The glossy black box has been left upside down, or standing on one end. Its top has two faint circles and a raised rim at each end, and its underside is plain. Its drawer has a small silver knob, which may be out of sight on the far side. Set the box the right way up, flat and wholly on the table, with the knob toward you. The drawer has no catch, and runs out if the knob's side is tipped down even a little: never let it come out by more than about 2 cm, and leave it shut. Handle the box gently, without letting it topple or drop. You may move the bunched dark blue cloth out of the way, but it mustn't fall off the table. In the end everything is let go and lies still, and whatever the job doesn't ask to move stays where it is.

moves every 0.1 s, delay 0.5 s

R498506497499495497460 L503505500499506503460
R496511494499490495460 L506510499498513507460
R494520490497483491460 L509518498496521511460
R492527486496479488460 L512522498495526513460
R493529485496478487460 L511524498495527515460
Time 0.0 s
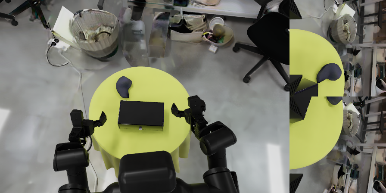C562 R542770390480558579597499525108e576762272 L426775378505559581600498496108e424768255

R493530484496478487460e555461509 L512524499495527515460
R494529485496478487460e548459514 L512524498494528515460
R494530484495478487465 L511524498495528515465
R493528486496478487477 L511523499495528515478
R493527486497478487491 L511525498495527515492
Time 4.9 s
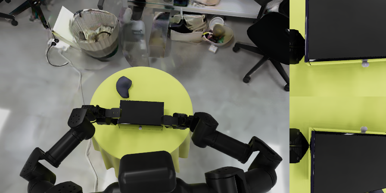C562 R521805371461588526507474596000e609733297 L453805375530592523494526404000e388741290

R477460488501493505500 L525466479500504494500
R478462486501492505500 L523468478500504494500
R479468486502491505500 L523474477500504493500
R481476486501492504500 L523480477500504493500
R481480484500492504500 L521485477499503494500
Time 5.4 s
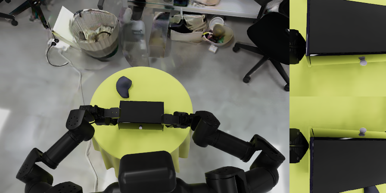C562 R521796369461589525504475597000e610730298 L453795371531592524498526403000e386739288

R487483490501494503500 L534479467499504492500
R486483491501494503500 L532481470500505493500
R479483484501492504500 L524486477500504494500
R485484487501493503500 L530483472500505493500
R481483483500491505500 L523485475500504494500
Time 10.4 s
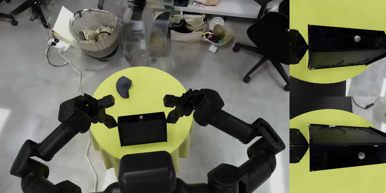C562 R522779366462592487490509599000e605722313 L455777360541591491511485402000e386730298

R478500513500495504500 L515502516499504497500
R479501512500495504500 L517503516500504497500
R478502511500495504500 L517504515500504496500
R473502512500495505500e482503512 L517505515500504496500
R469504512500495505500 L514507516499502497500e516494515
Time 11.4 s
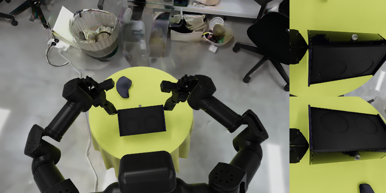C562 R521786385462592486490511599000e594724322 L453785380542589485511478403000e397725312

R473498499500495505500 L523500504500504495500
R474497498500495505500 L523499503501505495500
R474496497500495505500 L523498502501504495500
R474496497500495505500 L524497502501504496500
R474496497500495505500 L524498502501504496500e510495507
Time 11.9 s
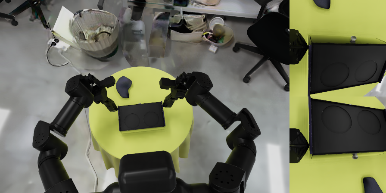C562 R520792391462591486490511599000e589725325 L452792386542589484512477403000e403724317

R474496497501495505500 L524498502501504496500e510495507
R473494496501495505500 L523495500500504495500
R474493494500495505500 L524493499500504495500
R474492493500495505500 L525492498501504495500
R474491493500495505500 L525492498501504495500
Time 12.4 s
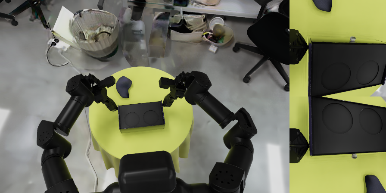C562 R520795393462592486490512599000e586726326 L452796389542590485512478403000e406724318

R474491493500495505500 L525492498501504495500
R474491493500495505500 L524492497500504495500
R474491493500495505500 L524492497500504495500
R474491493500495505500 L524492497501504495500
R474491492500495505500 L525492497501504495500
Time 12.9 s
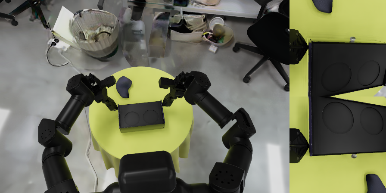C562 R520795394462592486490511599000e586726326 L452796389542590485512478403000e407723319

R474491492500495505500 L525492497500504495500
R474491493500495505500 L524492497500504495500
R474491493500495505500 L524492497500504495500
R474491492500495505500 L525492497501504495500
R474491492500495505500 L525492497501504495500
R473491492500494505500 L524491494500503495500
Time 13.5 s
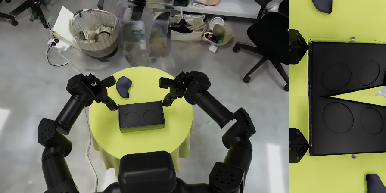C562 R520795394462592486490511599000e586726326 L452796389542590485512478403000e407723319

R474492492500493505500 L522490491500502494500
R471493494502490506500 L518490483499500493500
R470493496503489506500 L515490476499497493500
R468493497503487506500 L514490471499495493500
R467494498504486506500 L514490467498495492500
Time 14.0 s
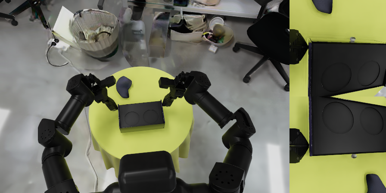C562 R520795394463592486490511599000e585726327 L452796389541590485513478403000e405724317

R466494498504486506500 L515490466499494492500
R466495497503487506500 L515490467499493492500
R465495496503487506500 L515490467500494492500
R465495494503486507500 L515490469500493492500
R465496493503486507500 L516490470500493493500
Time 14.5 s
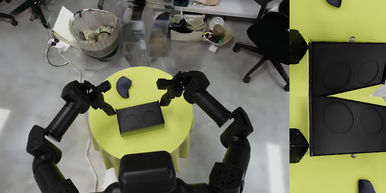C562 R515795395462591485475506597000e582726328 L449796379547588489524475406000e394727308

R465496492502487507500 L516490470501493493500
R470496491501491505500 L516490482502497494500
R471496490501491505500 L515489485502497494500
R470496490501490506500 L514489486502495494500
R469496489501490506500 L514489485502496494500
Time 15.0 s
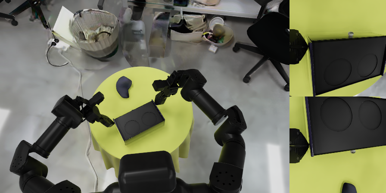C562 R507795397460590484458498591000e577726330 L448796364554584497540471413000e382730293

R475496489500493504500 L513490494503499495500
R476496489500493504500 L512490496503499496500
R476497489500493505500 L512489496503498496500
R476497489499493505500 L512489495503498495500
R477497489499493504500 L511490497503498495500
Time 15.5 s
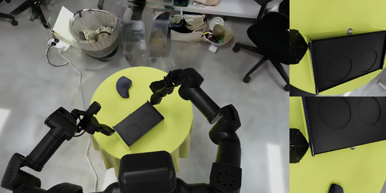C562 R501796397459589482448493585000e571725332 L450796353558582503549468419000e377733281

R477496489499494504500 L510490500503499496500
R478497489500494504500 L511490500503499497500
R478497488500494504500 L511490499503498497500e502507491
R480497488499495504500 L510490501503499496500e502507493
R483497489499496503500 L510490505504500496500
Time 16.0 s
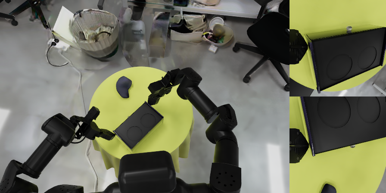C562 R499796397458589481444491582000e569725333 L451796349559580505552467422000e376734275

R484497490499497503500 L509490508504501497500
R484497490499497503500 L509490508504501497500
R484497490499496503500 L509490508504501497500
R484497490499496503500 L509490508504501497500
R484497490499497503500 L509490508504501497500
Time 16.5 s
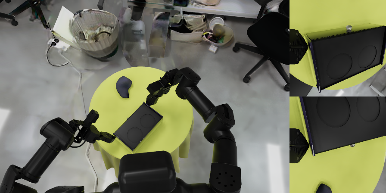C562 R497796396458589481441490580000e567725334 L452796346560580507554466423000e375735272

R484497489499497503500 L509490508503501497500
R484497489499497503500 L509490508503501497500
R484497489499496503500 L509490508504501497500
R484497489499496503500 L509490508504501497500
R484497489499496503500 L509490508504501497500
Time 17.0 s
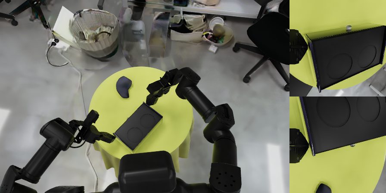C562 R497796396458589481442490580000e567725334 L452796346560580507554466423000e375735272

R484497489498496503500 L509490508504501497500
R494499496499498501500 L504495502502500499500
R504500503500501500500 L498500497500500500500
R511495510 L496497494
R517490517 L494496492
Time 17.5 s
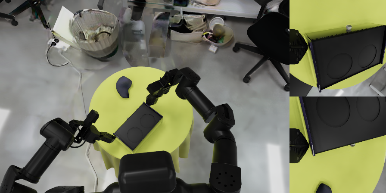C562 R497796396458589481442489580000e567725334 L452796346560580507554466423000e375735272

R525473505500505501500 L488494492500503500500
R528458489500509502500 L481494491500506500500
R530458469501511503500 L479499502500510501500
R523464456501513504500 L480504512499513502500
R512480444501514504500 L484505518499514502500
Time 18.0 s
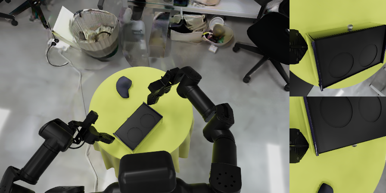C562 R501795399458589480441490580000e571724332 L450795344560580507554466423000e374733271

R505491439501516503500 L487505520499514501500
R499503433499516503500 L493506521499514501500
R496507434499516504500 L496507522499514501500
R493513435499516503500 L504506522499515501500
R491516436500515503500 L507506522500514502500
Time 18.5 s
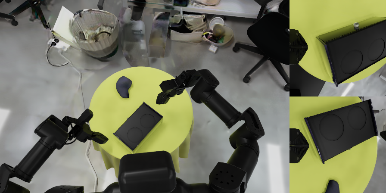C562 R511777386450586492462486592000e596723320 L441795345558581494539466414000e373729275

R485523440499513503500 L514505522500514501500
R482531445498512503500 L516505522499514501500
R475538452498510503500 L519505522499514502500
R472543457498508502500 L518505522499513502500
R475538465498506502500 L515504518499511501500
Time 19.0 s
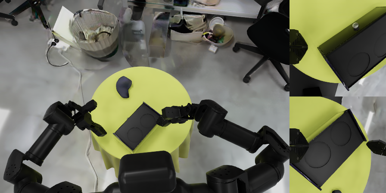C562 R509780356444582510494484598000e612724301 L440798355552582478515466407000e382731291

R479530471498504502500 L511504514499508501500
R490516485499503501500 L505502507500504501500e511491513
R496506492 L502500502e501492506
L497500501
hold
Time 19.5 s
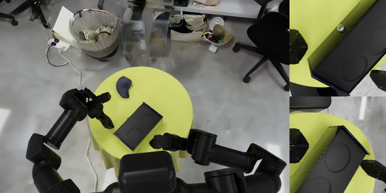C562 R497799335444580521513484598000e610736289 L449801366543583465492465407000e396731308

hold
hold
hold
hold
hold
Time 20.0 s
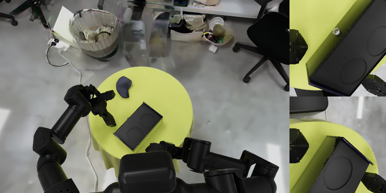C562 R495802332444580521515485598000e606741288 L450802367541584464490465407000e400730312

hold
R493499506 L507499494
R486499513 L514498488
R484499515500499500500 L515499486
R486499513 L512499488
R489496512 L511499489499500499500
R491493512502500501500 L511499489498501498500e496494501
R492491513504501502500 L511499490498502497500e498493503
R491487516506501503500 L513498487497504497500
R492487516505501503500 L513498486497504497500
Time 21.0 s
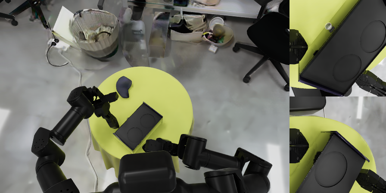C562 R490802337444580520514485598000e602744290 L455801363541584464490465407000e399730311

R492487515505501503500 L513498486497504497500
R492487515505501503500 L513498486497504497500
R493487515505501503500 L514498486497504497500
R493487515505501503500 L514498486497504497500
R493487515505501503500 L514498486497504497500
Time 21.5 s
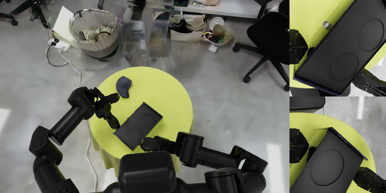C562 R489802338444580520514486598000e600745293 L456801362542584465491465407000e397728310

R493487515505501503500 L514498486497504497500
R493487515505501503500 L514498486497504497500
R493486516506500503500 L513498485496503497500
R494486517506499503500 L512499485496502497500
R497486517506497502500 L512498483496500497500
R499486517507496501500 L512498482495498497500
R500486518508493501500 L512497480495496497500
R499486518508491500500 L512497479495494498500e488498491
R500486518508488499500 L513496477495492498500e486499489
R500487518509486499500 L513495475495492498500
R501488519510485499500 L515495473495490497500
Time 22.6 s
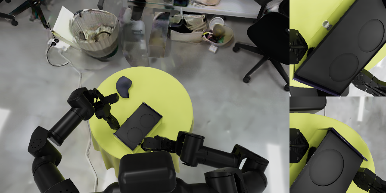C562 R490802338444581517508485598000e602741295 L456801361544583466497463407000e394728308

R501488518509485499500 L517494473494489497500
R501489518509484500500 L519493472494489496500
R500489517509484500500 L520493473495488495500
R499490516509484500500 L521492473495488495500
R497490515509484501500 L522492473495489495500
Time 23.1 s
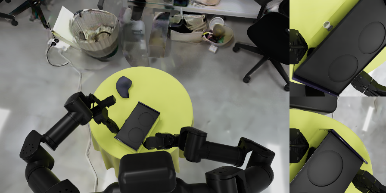C562 R493801340445583510487479597000e606734300 L456801356549583473516461410000e389728303

R496491515509484502500 L524491474495489494500
R496492514508483502500 L525490475495488493500
R495492513508483502500 L526490476495488493500
R494492512508484503500 L525489478495487493500
R491493510507484504500 L525489482496487493500
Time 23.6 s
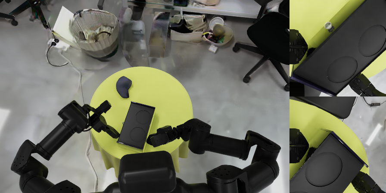C562 R498801345446584503460472587000e609727304 L457801350554582484542457420000e384733293

R489493508506483504500 L525489484497486492500
R487493507506483504500 L526489486498486492500e517528472
R486493506506483505500 L526489486498486492500e512520473
R483493504506482506500 L524490488498485492500
R483493502505482506500 L523491492498484492500
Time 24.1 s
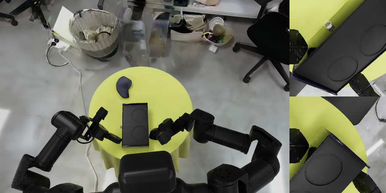C562 R501801351447585498438463569000e608725307 L461801343559581495561452438000e385743281

R482494501505482507500 L522491492498484493500e506510468
R482494501504482507500 L522491490498485493500e493499466
R481495500504482508500 L521492491499485493500
R480495500504482508500 L523492491499486493500
R479495499503483507500 L523491492499486493500e510505466
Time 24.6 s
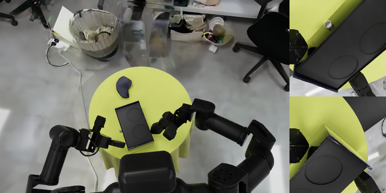C562 R502801359447584492422454543000e601725314 L467800338561578512575447461000e392754265

R479494497502485507500 L522491493500488493500e511504470
R486495498501490505500 L526487498501485492500e513505466
R485495492500491505500 L526488492500490492500
R482495491500489506500 L515489500501493495500
R483495490500490505500 L512490503501493495500
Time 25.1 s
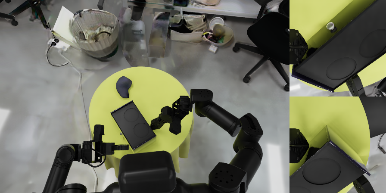C562 R500801363444581485418446519000e592726322 L470801335560577522580444477000e395757250

R483495490500492505500 L510490503502494496500
R484496489499491505500 L510490503502494496500
R486496488499492504500 L509490503501495496500
R486496488499494504500 L507491503501496497500
R488496487498495504500 L505491504502498497500
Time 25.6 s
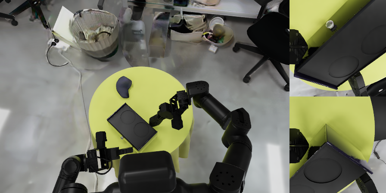C562 R499802367444581482418444507000e583725328 L477801333559574533579440493000e400758240

R488496487498496503500 L505491504502499497500
R488496487498496503500 L504491505502499498500
R489496487498496503500 L504491505
R489496487498496503500 L504491505502499498500
R489496487498497503500 L504491505502500497500
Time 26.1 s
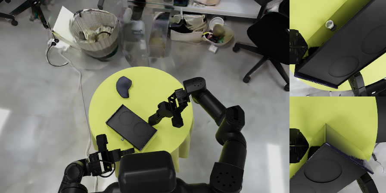C562 R498802368443579479419442501000e577725331 L478801332558573536579439498000e404759235

R489496487498497503500 L504491505502500497500
R489496487498497503500 L504491505502499498500
R489496486498496503500 L503491506
R490496487498496503500 L504491506
R490496487498497503500 L504491506502500498500
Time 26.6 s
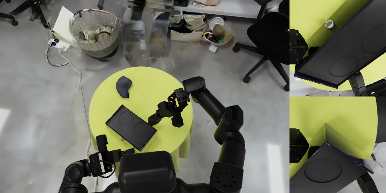C562 R498802368443579479419442501000e576724331 L478801332558573536579438498000e404759235

R490496487499497502500 L503491506502500497500
R489496486498497503500 L503491506502499497500
R489496486498496503500 L503491506
R490497486498496503500 L503491506
R490496486498496503500 L503491506
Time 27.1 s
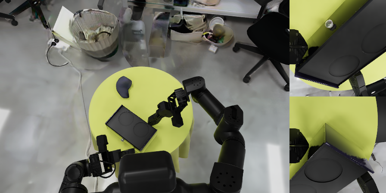C562 R498802368443580479419442501000e576724331 L478800332558573536579439498000e404759235

R490496486498497503500 L503491506
R499499497499498501500 L500496503501500500500
R508501507500500499500 L498502499500500501500
R517488514496513503500 L499501500
R525476519491526508500 L501501501
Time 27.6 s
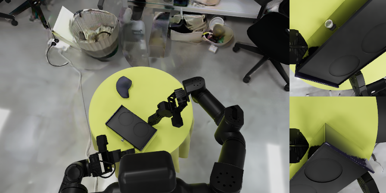C562 R498802368443580479419442501000e577724331 L479800332558573536579438498000e404759235

R537476515489530509500 L507500505501500499500
R537478509490528509500 L511500509
R534480505491525508500 L516499514502499498500
R532482504491522507500 L518499517502498497500
R528484503492519507500 L520499519502498496500
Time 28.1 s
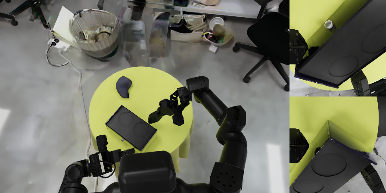C562 R503794374432573488427436524000e587723325 L479801332558573536579438498000e405759236

R526486504494518506500 L520500520503498497500
R524488503494516505500 L520499522503498497500
R523488502494515505500 L519499522503499497500
R522488503494515504500 L518500525503499497500
R522488502494515504500 L517500526503498497500
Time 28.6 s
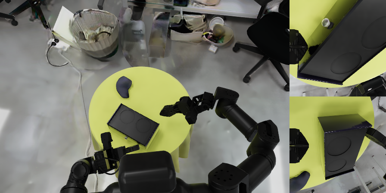C562 R517784379422562506453434558000e608720311 L486801339560570539576436498000e410763240

R519489502495513504500 L516500528503498498500
R518492501496511503500 L515500528504498498500
R514493501497509503500 L513499527504498498500e501502520
R513494501497508503500 L510499524503498498500e498500519
R508497500498505501500 L506500516
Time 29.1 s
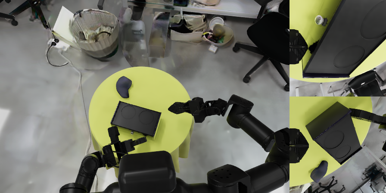C562 R527777382420555524479437575000e618713300 L495801350562565545573432497000e417766247

R504500499 L503500511
L501500506
L500500503e495499503
L498498488e490497490
L496496475
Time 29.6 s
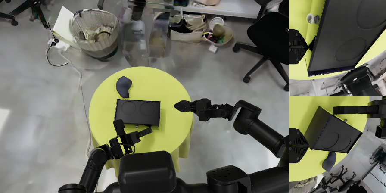C562 R533773383422553533494441580000e622707294 L501801362562560550571430496000e419768255

L499498479
L499499492
L498499500
hold
hold
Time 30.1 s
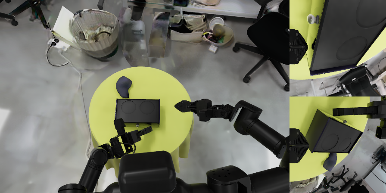C562 R533773383422553533494441580000e623706294 L501800359562560550571430496000e418767255

hold
hold
hold
hold
R500500500500500500540 L491488492501500500540
R500500500500500500540 L481475484501500500540
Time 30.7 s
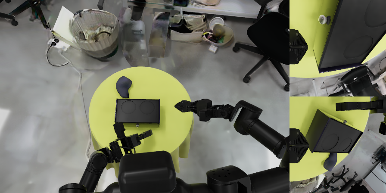C562 R534773383422553533494441580000e623706294 L501800357562560550571430496000e416766250

R500500500500500500540 L473465478500500500540
R500500500500500500540 L470460475500500500540
R500500500500500500540 L471463477501500500540
R500500500500500500540 L475468480501500501540
R500500500500500500540 L486483489501500501540
R500500500500500500532 L495495497501500500533
R500500500500500500520 L500501499500500500521
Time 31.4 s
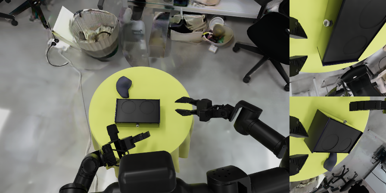C562 R534773383422553533494441580048e623706294 L492787349563560550571429496048e410764245

R500500500500500500509 L500501500500500500510
hold
hold
hold
hold
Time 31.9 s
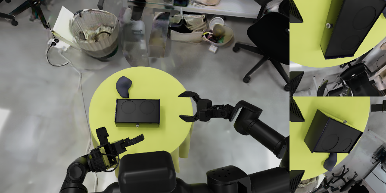C562 R534773383422553533494441580105e623706294 L485779344563559551571430495105e403760239

hold
hold
hold
hold
hold
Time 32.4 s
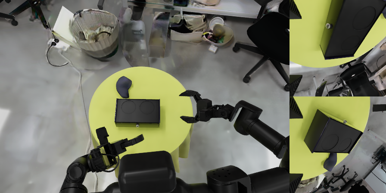C562 R534773383422553533494441581108e623706294 L486779344563559551571430495108e403760239

hold
hold
hold
hold
hold
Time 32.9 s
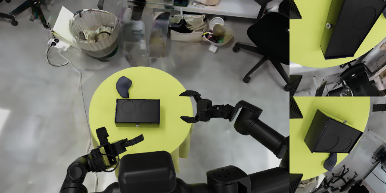C562 R534773383422553533494441581108e623706294 L486779344563559551571430495108e403760239

done
